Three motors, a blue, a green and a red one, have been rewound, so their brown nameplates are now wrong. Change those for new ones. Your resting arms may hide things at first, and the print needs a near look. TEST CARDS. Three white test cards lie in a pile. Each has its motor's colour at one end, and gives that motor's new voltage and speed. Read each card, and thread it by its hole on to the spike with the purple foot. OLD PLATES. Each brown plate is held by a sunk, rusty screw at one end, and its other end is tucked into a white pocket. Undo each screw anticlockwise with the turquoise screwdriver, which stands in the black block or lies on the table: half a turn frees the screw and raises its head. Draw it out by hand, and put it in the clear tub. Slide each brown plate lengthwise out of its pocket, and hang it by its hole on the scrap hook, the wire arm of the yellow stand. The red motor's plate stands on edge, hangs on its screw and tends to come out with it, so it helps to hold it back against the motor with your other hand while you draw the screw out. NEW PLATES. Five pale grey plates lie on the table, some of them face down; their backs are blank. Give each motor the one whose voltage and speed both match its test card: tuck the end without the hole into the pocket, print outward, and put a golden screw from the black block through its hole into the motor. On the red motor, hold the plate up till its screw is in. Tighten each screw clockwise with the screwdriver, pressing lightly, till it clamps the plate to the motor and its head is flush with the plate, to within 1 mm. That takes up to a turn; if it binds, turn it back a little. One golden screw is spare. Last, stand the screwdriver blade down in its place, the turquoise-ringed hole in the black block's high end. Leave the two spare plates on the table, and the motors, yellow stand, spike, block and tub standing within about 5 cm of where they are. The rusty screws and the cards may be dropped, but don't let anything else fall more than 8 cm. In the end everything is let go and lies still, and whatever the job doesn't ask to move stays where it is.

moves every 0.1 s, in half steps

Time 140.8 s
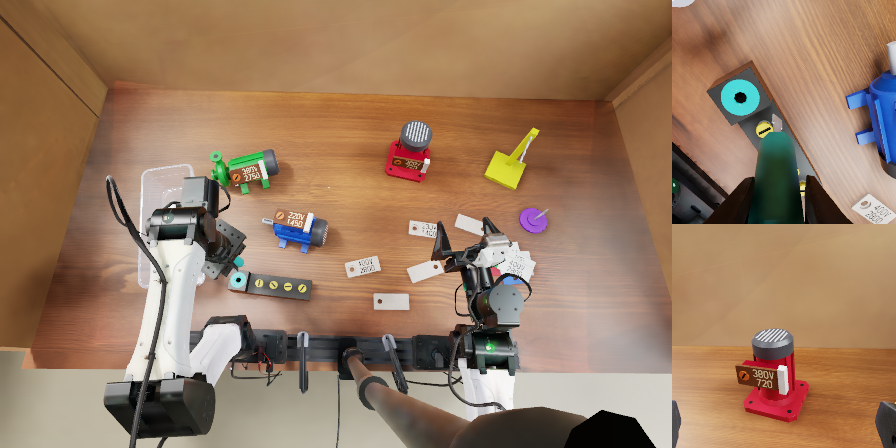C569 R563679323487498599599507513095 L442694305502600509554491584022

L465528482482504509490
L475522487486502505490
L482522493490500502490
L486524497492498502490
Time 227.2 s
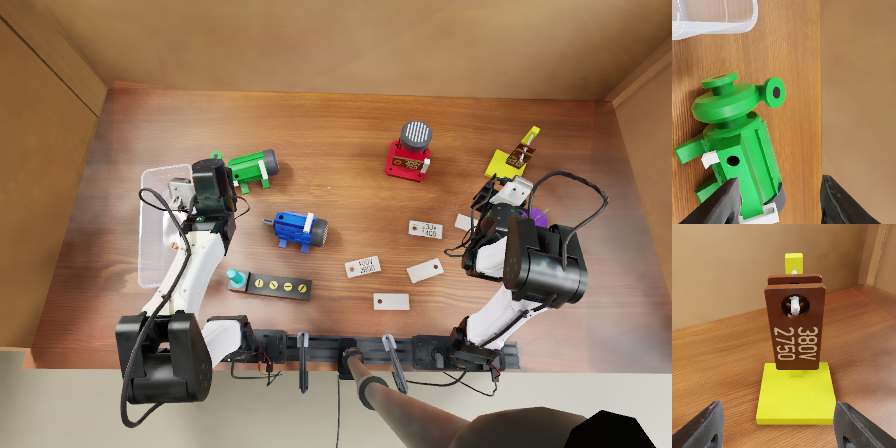C569 R602704360544516588589506455053 L427693357470558576502421561037

R459502484506496536500 L572488495505516530500
R457504488506494538500 L572486495507516530500
R455502490508494538500 L572488497507516530500
R455504490508492538500 L570490495507516530500
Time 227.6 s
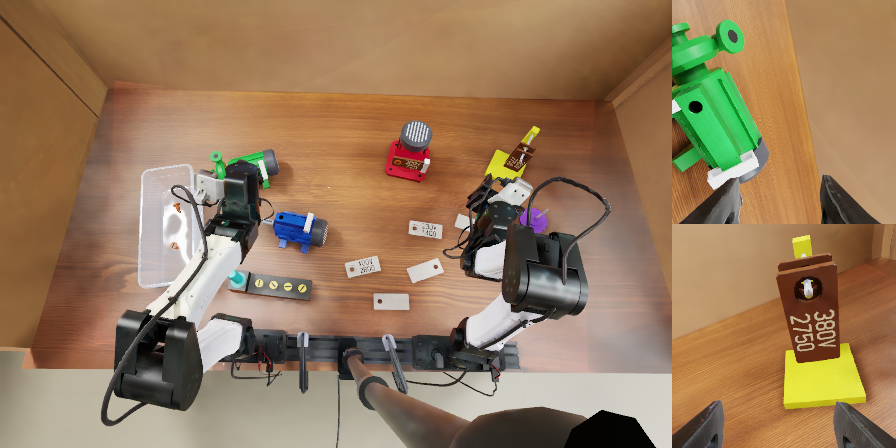C569 R597705360540521589587523456053 L444689359475548584521418553037

R453508488506492540500 L570492495506516532500
R453508488506492540500 L570498495504514532500
R451506490506492540500 L572508497504516532500
R451508488506490540500 L572510501506516532500
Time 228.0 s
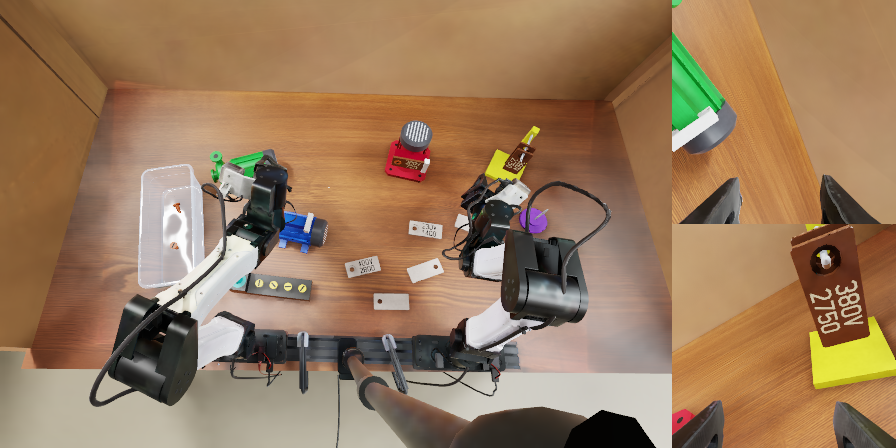C569 R593706360533525591583539459053 L458686361480539590536418544037

R453506488506490540500 L570514499504516534500
R453508488504490540500 L570526497502516534500
R451508488504490540500 L570532497504516534500
R449508488504490540500 L572538499504516534500
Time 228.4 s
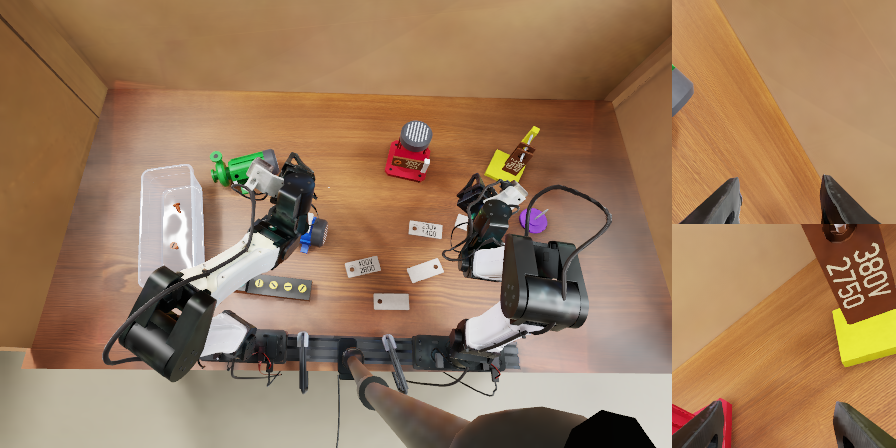C569 R588706360525528593576554463053 L472687363487531594550420534037

R449510488502490538500 L572546495502518536500
R451510486502490538500 L570548495502518536500
R451508486504492538500 L572546495504518536500
R461508486501494530500 L546538492501512530500
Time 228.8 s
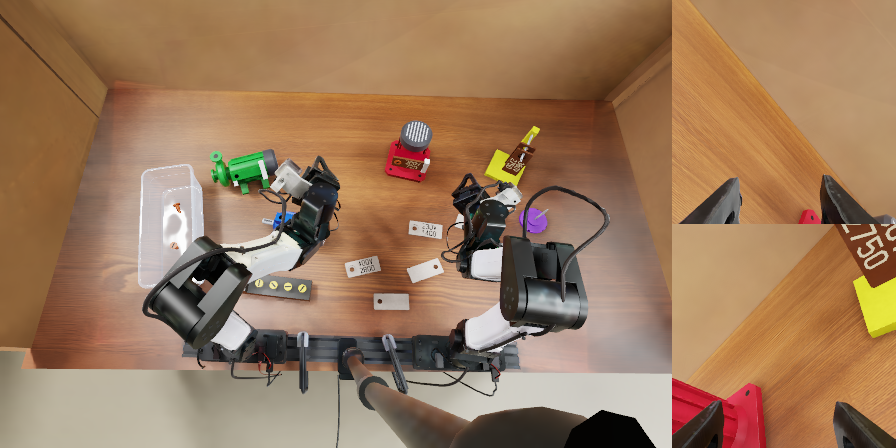C569 R583707360517529594567566467053 L486692364494526596563426524037

R461508486501492530500 L548536494501512530500
R461508486502492532500 L558528499505514528500
R455510486502490536500 L576534500506518532500
R461508486501492528500 L556520501503514524500
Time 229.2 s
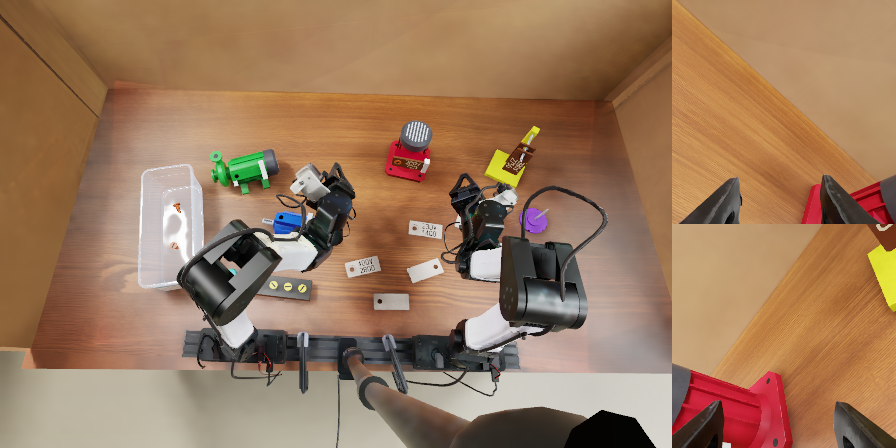C569 R580708361511529595558575470053 L495699365499524597573434517037

R459510486499492528500 L558514503505514524500
R457514486499492530500 L570512505509516522500
R455516484500492534500 L588522506509522526500
R463518484497492528500 L564520501505518524500
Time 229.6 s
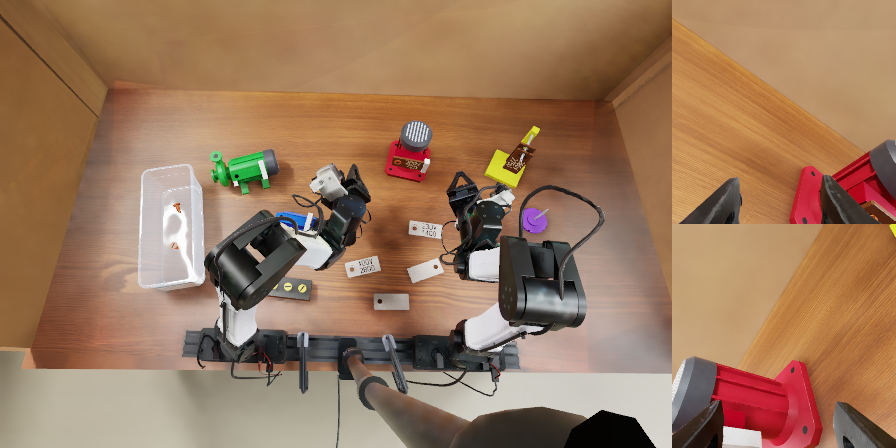C569 R576707361505527596549583474053 L505702366506520598580441508037

R463526482495492528500 L566518501507518524500
R459522484497492530500 L578516502509520522500
R453526484496490534500 L594526503509524526500
R461526482493492528500 L568522499507520522500
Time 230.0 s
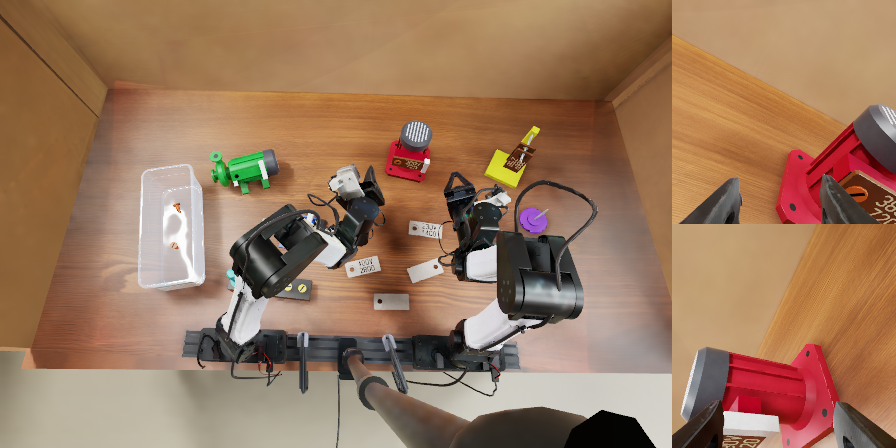C569 R572708361499526597538589477053 L516705368512517598586448498037

R463524482495492528500 L568518499507520522500
R461520482497492530500 L578518500509522524500
R457524482496490532500 L590522500509524524500
R461526482493492526500 L574522494507520522500
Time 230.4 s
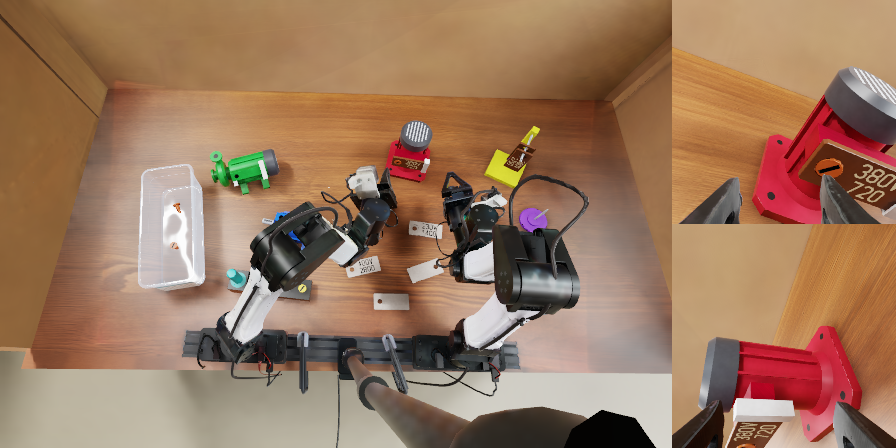C569 R568708361493523597527594480053 L526709369520515597590457488037

R463524482493492528500 L558516505507516518500
R463522482493492528500 L549508516507514514500
R465522482493492526500 L545506518505512512500
R465522482493492524500 L539508514504510510500
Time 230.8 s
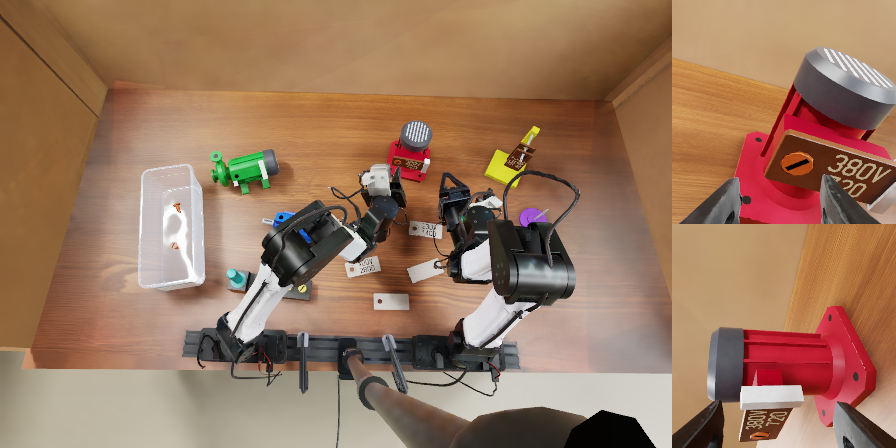C569 R565709362488521597517597481053 L533710372525513596591462482037

R469520481495492520500 L535510510502510510500
R473520479493494516500 L524514505500508510500
R473520479493494516500 L516512501500506508500
R469518481495492518500 L512510499500504506500
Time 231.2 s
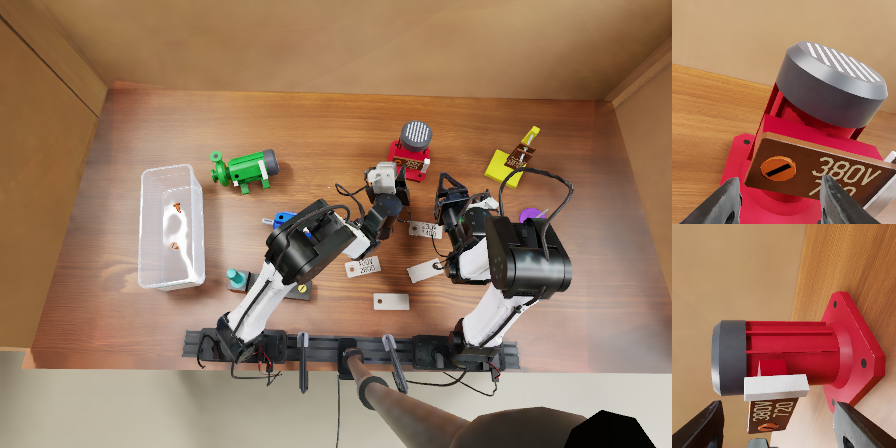C569 R563709362485520597511598482053 L536710373527513595591465479037

R467520482495492522500 L508510500
R465524482493492524500 L508508498
R467522482493492524500 L508508498
R473520481493494516500 L506508498
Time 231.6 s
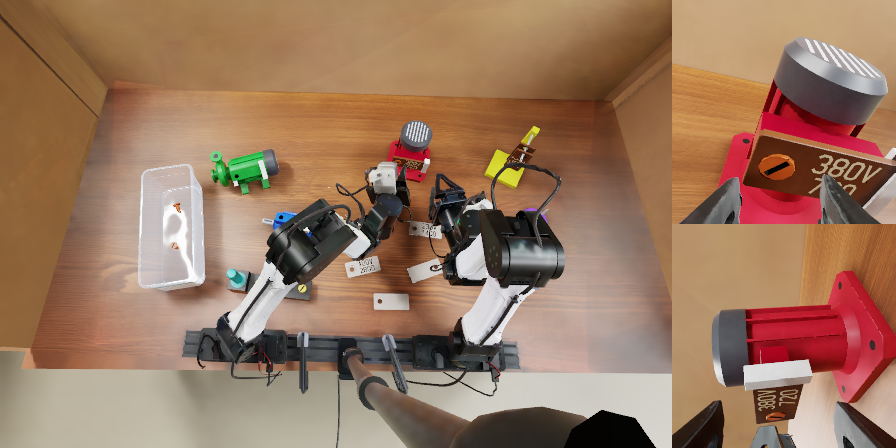C569 R560710362481516597501599483053 L536711373527513595591466478037

R479516481492494510500 L504506498
R483512483492496506500 L504502498
R485512483494496504500
R485512483494496504500
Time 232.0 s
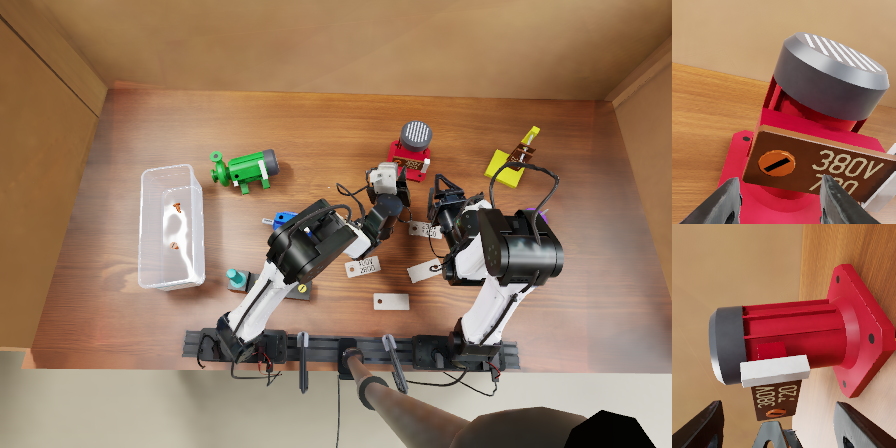C569 R560710361480517596498598483053 L536711373528514595592467478037

R485512483494496504500
R487508487
R494504492
R498500496
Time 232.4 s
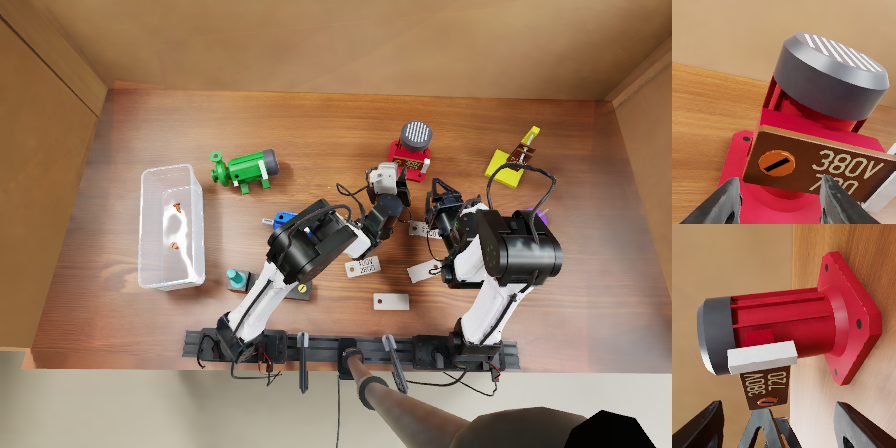C569 R558712360478519596497598480053 L536711373528514595592467478037

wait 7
L500500506
L501500512
L503502514
L501504516
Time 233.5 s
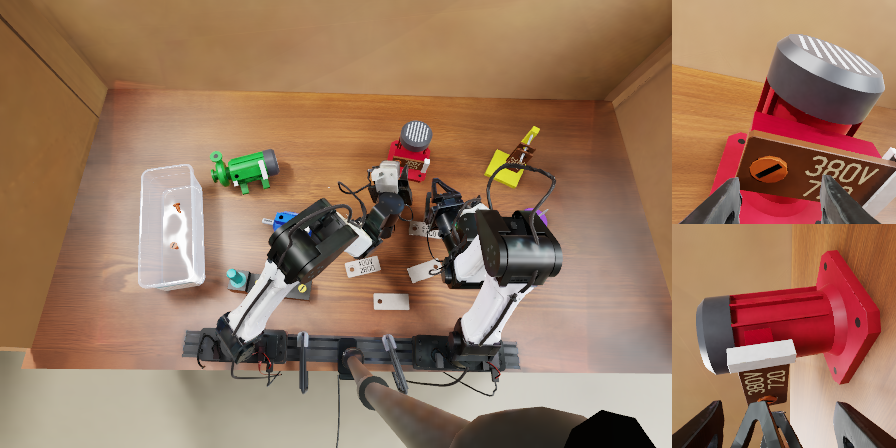C569 R558712359478519596497598480053 L538711374528513595591466477037

L499504520
L497504520
L493502516
L490502510
